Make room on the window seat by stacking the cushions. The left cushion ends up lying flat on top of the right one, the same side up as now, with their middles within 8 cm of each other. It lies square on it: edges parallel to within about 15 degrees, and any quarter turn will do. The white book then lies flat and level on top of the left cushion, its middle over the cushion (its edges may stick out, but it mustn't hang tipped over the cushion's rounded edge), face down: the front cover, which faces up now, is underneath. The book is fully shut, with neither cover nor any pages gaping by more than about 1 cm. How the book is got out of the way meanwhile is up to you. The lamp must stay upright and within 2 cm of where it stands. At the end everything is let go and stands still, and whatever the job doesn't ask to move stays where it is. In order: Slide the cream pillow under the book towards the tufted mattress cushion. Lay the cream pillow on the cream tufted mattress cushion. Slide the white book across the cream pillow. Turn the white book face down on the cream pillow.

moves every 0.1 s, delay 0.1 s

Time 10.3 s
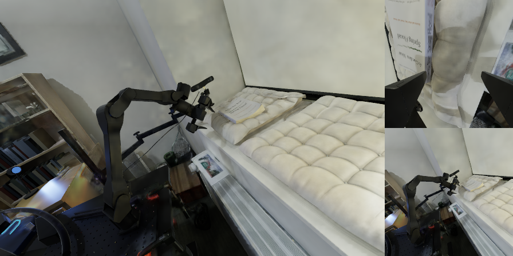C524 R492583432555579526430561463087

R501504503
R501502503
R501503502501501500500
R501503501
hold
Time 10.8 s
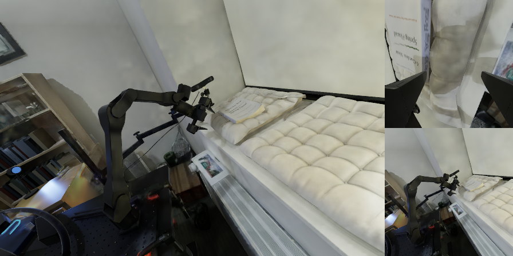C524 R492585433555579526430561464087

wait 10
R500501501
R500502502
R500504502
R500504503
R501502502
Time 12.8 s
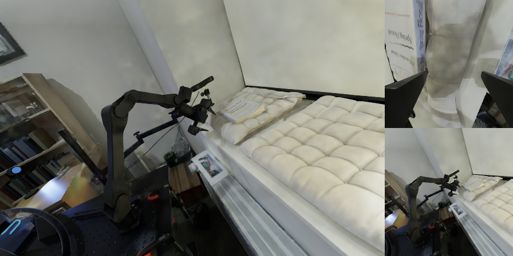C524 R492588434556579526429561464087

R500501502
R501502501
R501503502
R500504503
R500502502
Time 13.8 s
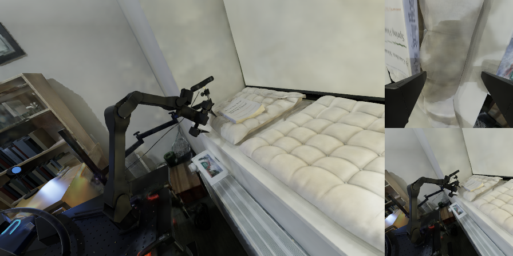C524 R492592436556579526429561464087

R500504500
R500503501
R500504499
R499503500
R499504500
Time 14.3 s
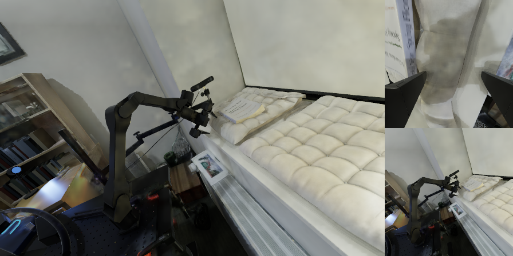C524 R492593436556579526429561464087

R500504500
R500504500
R500504500
R500504500
R500504499
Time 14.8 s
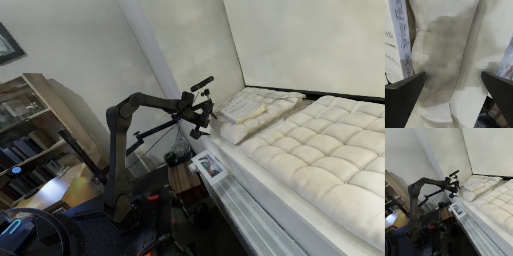C524 R492595436556579526429561464087

R500504499
R500500500
R500500500
hold
hold
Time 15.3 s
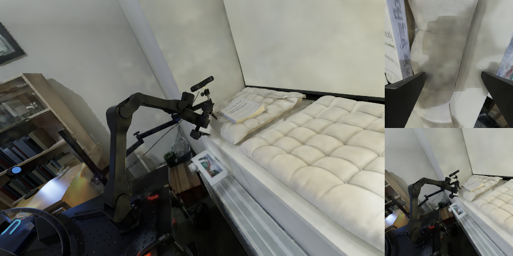C524 R492596436556579526430561464087

R501500501
R503499502
R505498502
R504498502
R504498502
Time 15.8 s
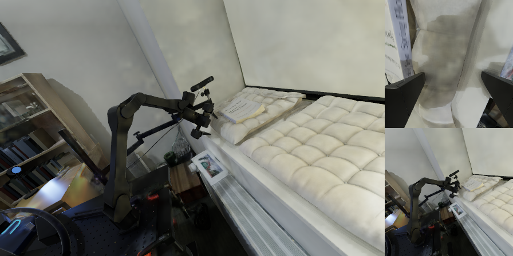C524 R493595436556579526429561465087

R503499501
R503500501
R504500502
R504500502
R504499502
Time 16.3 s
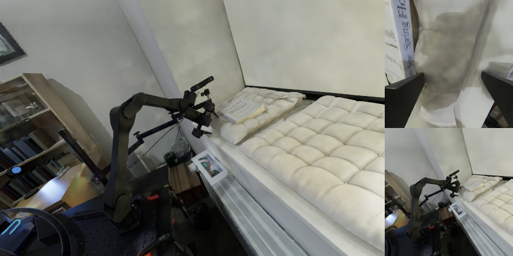C524 R495595437556579526429561465087

R504499502
R503499501
hold
hold
hold
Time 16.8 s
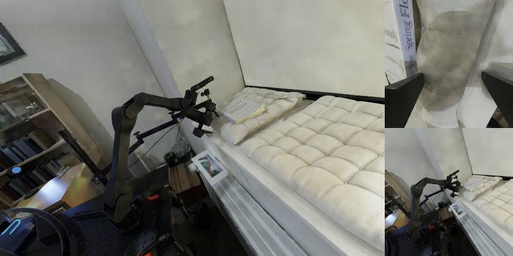C524 R496595438556579526429561465087

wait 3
R503500501500500500460
R504501502500500500460
R503502501500500500460
R503500500501501500460
R503499498501501500460
R502499499500501499460
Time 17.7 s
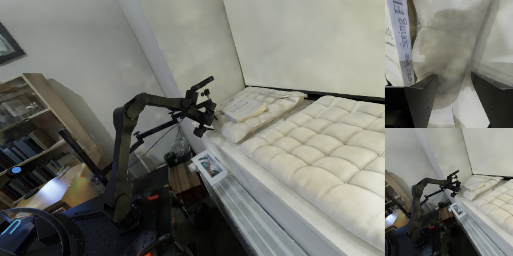C524 R497596439555579526430561464045

R496500496500501500460
R490499494500500500460
R488499492500500499460
R486501492500500500460
R487501494500500500461
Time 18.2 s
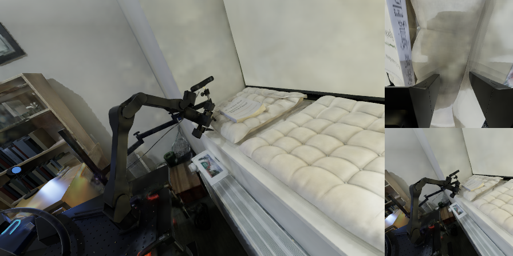C524 R495595436556578526430562465040

R487502494499500501461
R486503494
R485502492
R485501492
R487502493
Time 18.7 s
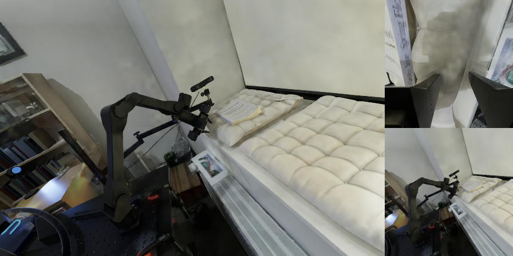C524 R488595433556578526430562466038

R487502494
R487502494
R488502494
R488501495
R489502494
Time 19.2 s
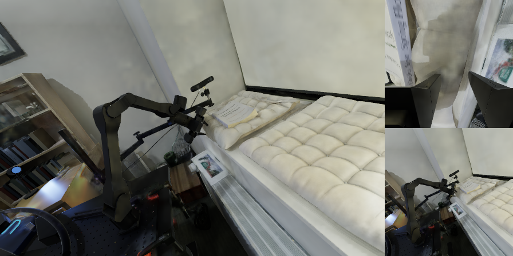C524 R483594430557578526430562466038

R490502495
R492502496
R494501496
R493501497
R493502496
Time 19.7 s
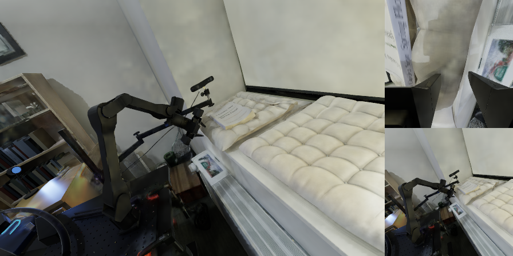C524 R480594428557578526430563466037

R492503496
R493502497
R494502497
R494502497
R493502497
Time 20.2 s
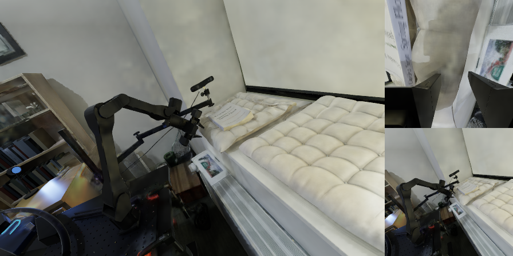C524 R478594427557578526430563466037

R494503497
R494502497
R493502497
R494501497
R494502497
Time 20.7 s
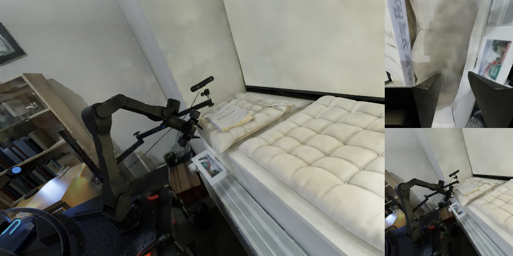C524 R476594426557578526430563466036

R494501497
R495502498
R497502499
R498502499
R498503498
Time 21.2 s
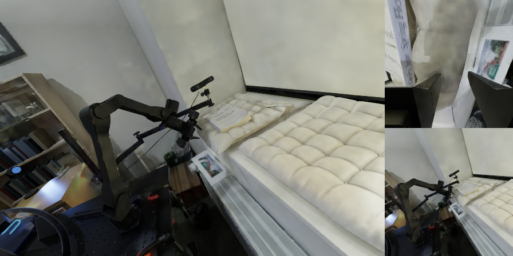C524 R474594425557578526430563466036

R498502499
R498502500
R498501500
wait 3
R500500500500500500540
R500500500500500500540
R500500500500500500540
R503498501501500499526
R502499500501500499506
R501500500
